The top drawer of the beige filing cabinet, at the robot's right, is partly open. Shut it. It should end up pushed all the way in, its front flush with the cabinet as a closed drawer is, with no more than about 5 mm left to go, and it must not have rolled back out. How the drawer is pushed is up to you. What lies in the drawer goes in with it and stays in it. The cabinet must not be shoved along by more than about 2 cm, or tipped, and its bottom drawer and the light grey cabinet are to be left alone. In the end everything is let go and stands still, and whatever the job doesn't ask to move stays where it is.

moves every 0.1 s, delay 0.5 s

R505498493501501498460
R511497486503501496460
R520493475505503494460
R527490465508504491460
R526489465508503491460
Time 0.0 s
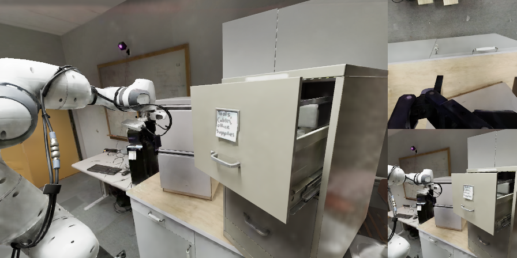C514 R442579437497600504423495564087e398512324

R526488461509503490460
R527488460509503489460
R530487458509503488464
R531486456509503487474
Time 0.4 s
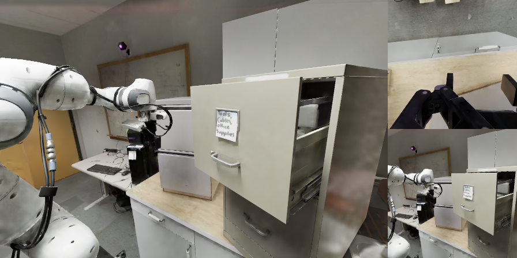C514 R445578434499600505424496565060e397513321

R531485456510503487483
R531485457510503487493
R530484457510503487500
R530483457509503487500
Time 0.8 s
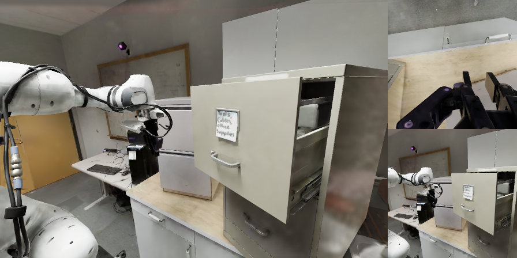C514 R453574425507599512427497568021e391516312

R530482458509503487500
R530481458509503487500
R530480459509504488500
R530479459509504488500
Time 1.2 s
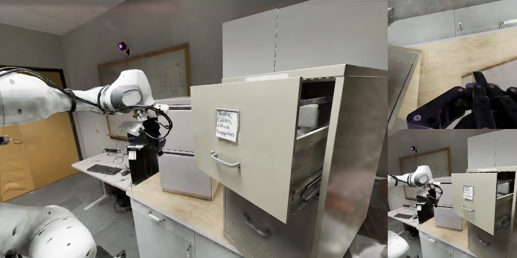C514 R461570414518596520429499571000e384522302

R530478460509504487500
R529478461509503487500
R529478461508503487500
R532473456509504486500
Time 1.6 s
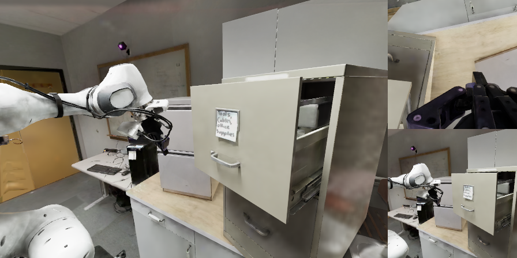C514 R470564402529592527432500574000e377528294

R536468451510505484500
R537465449511505484500
R535465449511505484500
R529469457509504486500
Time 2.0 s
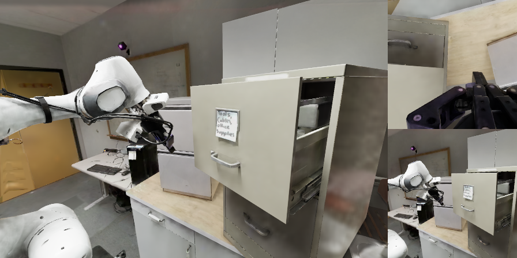C514 R478557392539586533436500577000e371535289

R525474464507504488500
R518481474504503490500
R514487481503502492500
R510492488501501494500
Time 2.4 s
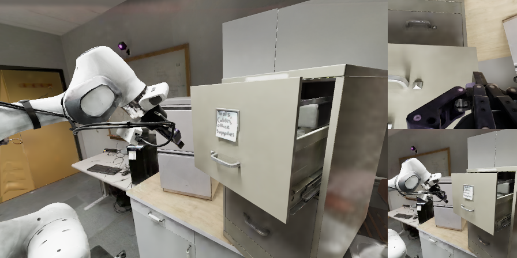C514 R489548379551576539440499580000e366541286

R507496491500501496500
R505499494499501497500
R504499494499500497500
R504499494499500497500
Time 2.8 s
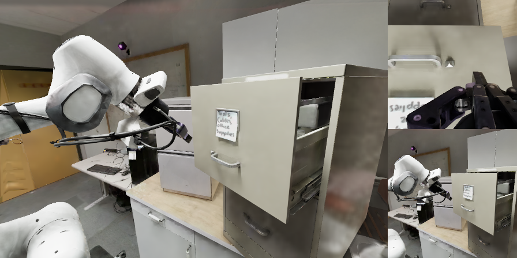C514 R495540369560567543443498582000e363545284

R504499494499500497500
R503500495
R502500496
hold
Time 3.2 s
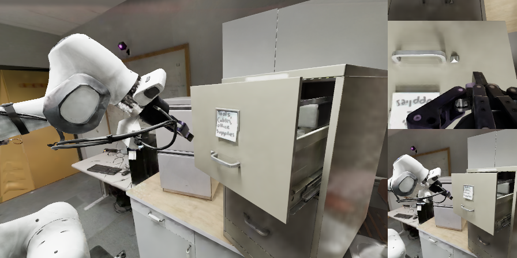C514 R497539368561566544443498582000e363546284

hold
hold
hold
hold
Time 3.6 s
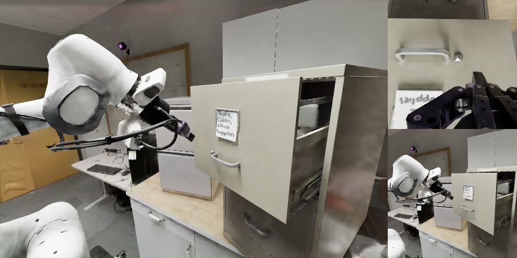C514 R497538367563565543444500583000e362546284

hold
R505500505
R510500508
R520500515
R528501520
R529501521
R527500520
R522497517
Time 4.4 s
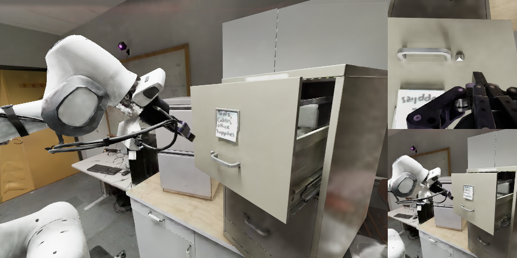C514 R498538366563564543444500583000e362546285

R518494514
R515493512
R514493512
R513492512
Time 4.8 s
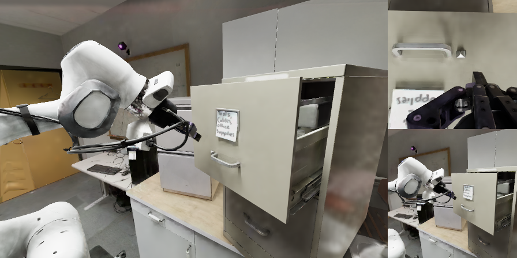C514 R503540370564563543444501583000e365542287

R513492512
R513492513
R514492513
R518491516
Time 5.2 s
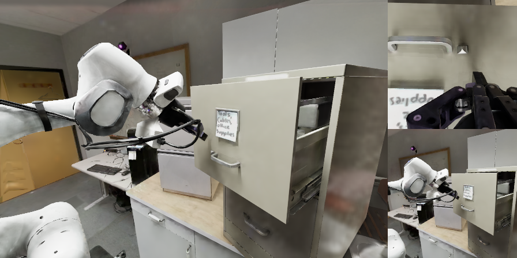C514 R508540372564564543444501583000e368537289

R522490519
R530490524
R537490528
R546490535
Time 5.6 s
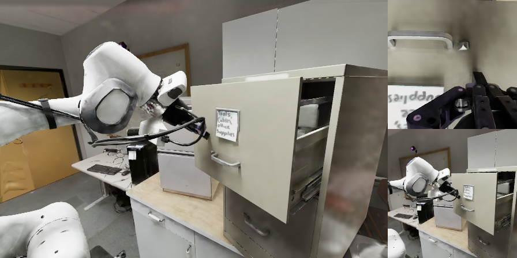C514 R509539373564564543444501583000e370535289

R554490540
R548490536
R551490538
R553490539
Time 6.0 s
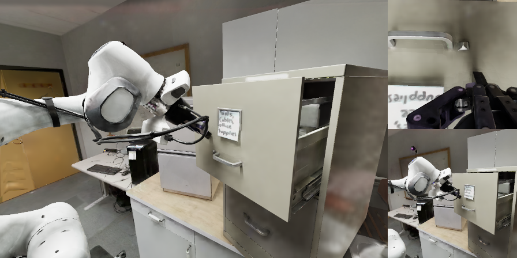C514 R511539375563565543443501582000e372533290

R552490539
R555490541
R555490541
R549491537
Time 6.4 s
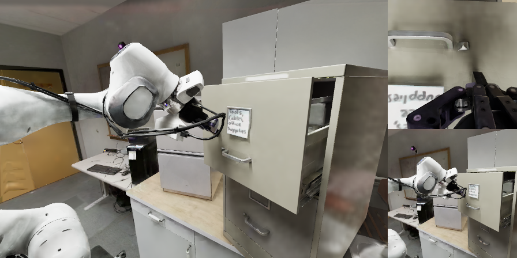C514 R520539380563565543443502582000e380527294

R546491535
R542491532
R537491529
R531491525
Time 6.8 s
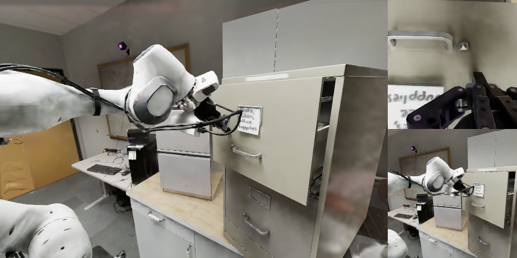C514 R530539387563565543443501582000e389521300

R528491523
R525491521
R524491520
R523491520
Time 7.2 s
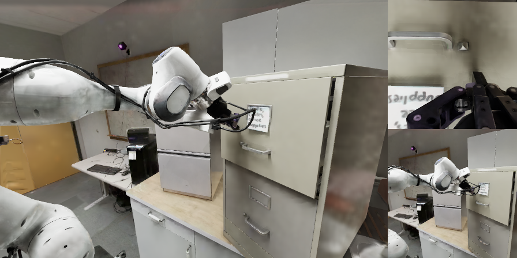C514 R538539393563565543443500582000e398516306

R523491520
R524491520
R500500500500500500500
R500500500
